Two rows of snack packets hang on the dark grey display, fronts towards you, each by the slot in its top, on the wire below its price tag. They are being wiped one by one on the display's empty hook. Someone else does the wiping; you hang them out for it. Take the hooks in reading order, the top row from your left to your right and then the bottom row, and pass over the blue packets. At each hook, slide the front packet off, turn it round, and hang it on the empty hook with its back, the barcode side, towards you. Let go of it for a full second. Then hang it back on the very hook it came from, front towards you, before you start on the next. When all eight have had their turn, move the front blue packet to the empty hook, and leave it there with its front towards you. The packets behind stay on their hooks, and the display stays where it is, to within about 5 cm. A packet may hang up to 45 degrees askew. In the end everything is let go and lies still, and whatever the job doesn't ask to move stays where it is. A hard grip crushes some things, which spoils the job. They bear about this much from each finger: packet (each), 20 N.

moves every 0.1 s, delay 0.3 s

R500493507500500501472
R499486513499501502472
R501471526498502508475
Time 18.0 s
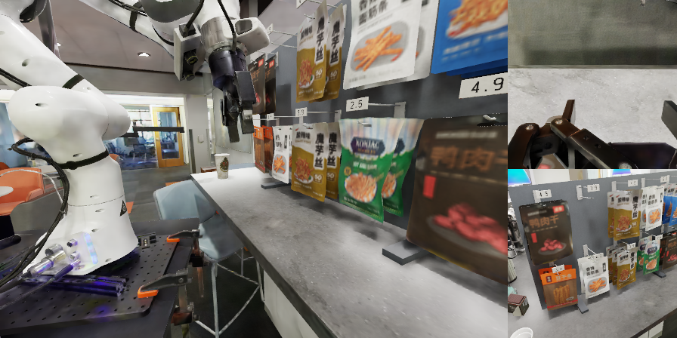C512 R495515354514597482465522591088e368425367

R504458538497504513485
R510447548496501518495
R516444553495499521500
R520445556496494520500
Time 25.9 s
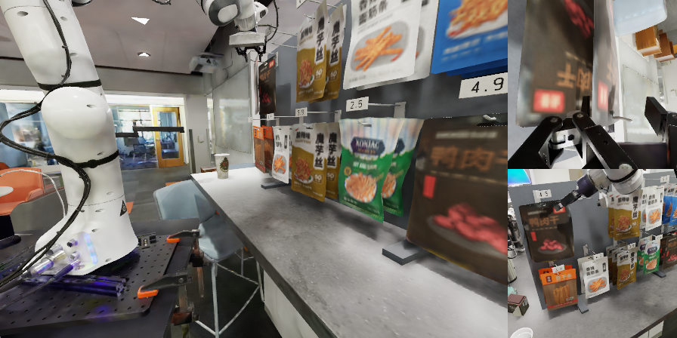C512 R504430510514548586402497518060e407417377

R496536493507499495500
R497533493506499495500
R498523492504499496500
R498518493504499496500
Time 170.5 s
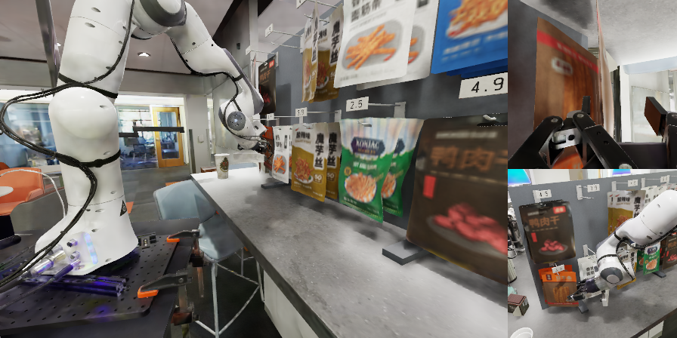C512 R505538513520544588403498523060e435429402

R500496499
R498497499
R497498499
R497498499
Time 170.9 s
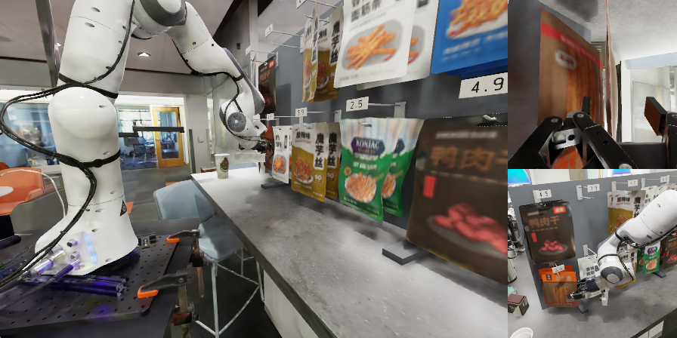C512 R506536514522541589403500524060e435429401

R497498499
R497498499
R497499499
R498499499
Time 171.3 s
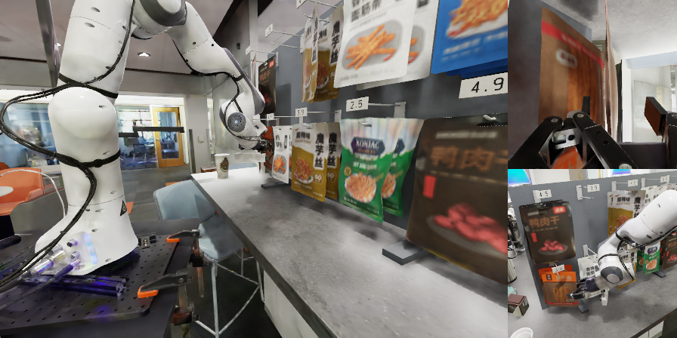C512 R506536514522541589403500524060e435429401

hold
hold
hold
hold
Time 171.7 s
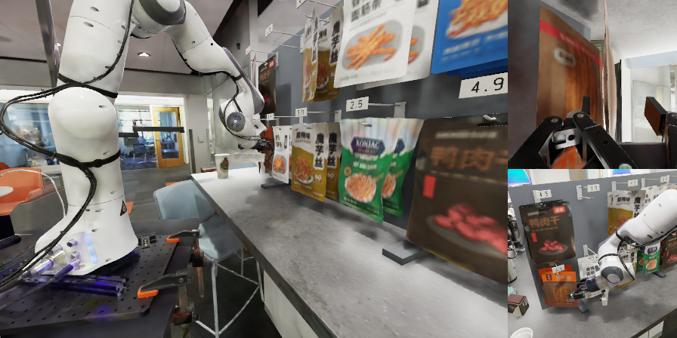C512 R505535514522541589403500524060e434428401

hold
hold
hold
hold
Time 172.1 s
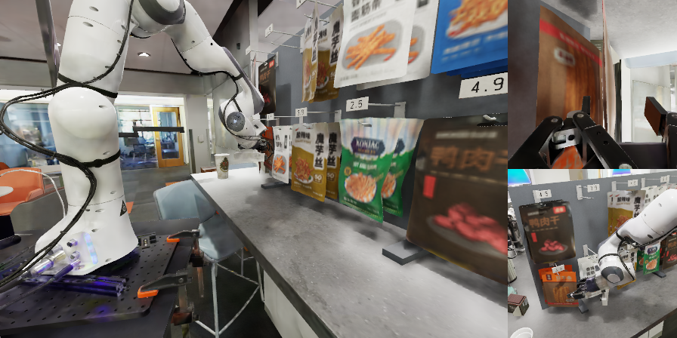C512 R505535514522541589403500524060e434428401

hold
hold
hold
hold
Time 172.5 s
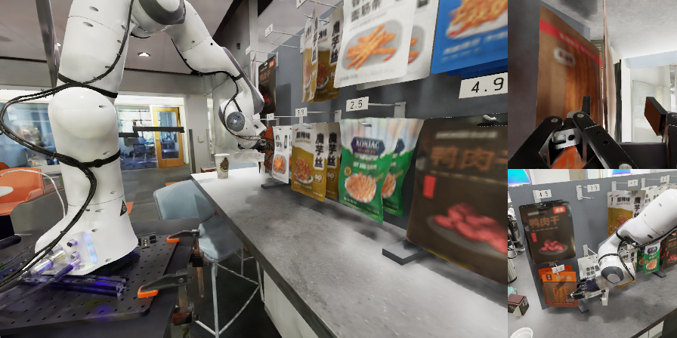C512 R505535514522541589403500524060e434428401

hold
hold
hold
hold
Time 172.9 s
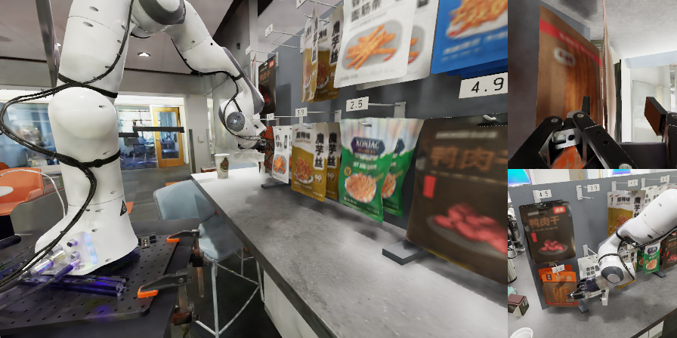C512 R505535514522541589403500524060e434428401

hold
hold
hold
hold
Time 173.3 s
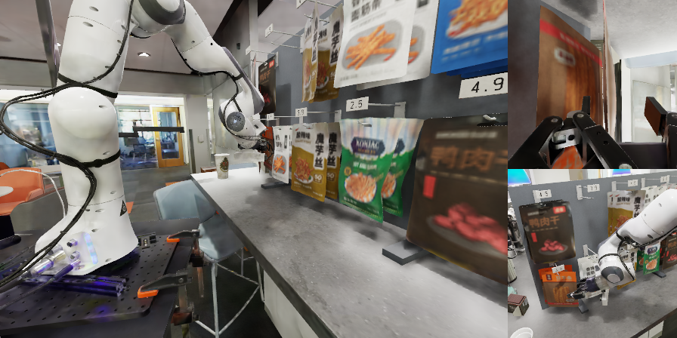C512 R505535513522541589403500524060e434428401

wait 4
R500501501500500500461
R500501501500500500461
R500501501500500500464
R500501501500500500474
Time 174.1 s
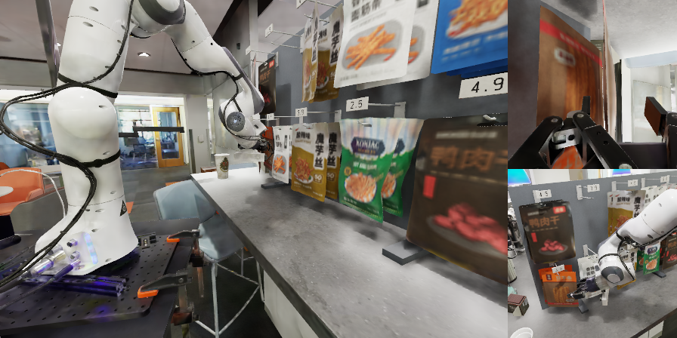C512 R505535513522541589403500524056e434428401

R501501500500500500484
R501501500500500500494
hold
hold
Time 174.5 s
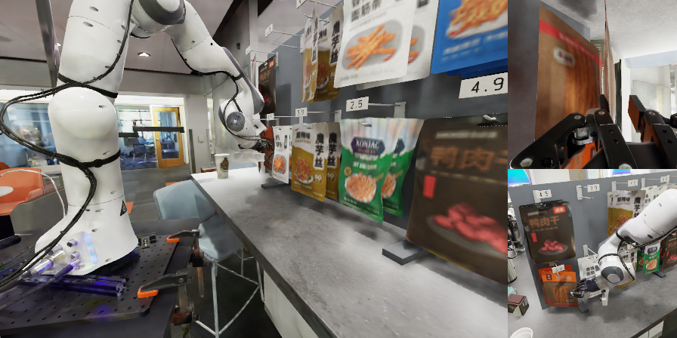C512 R505535514522541589403500524024e434428401

hold
hold
hold
hold
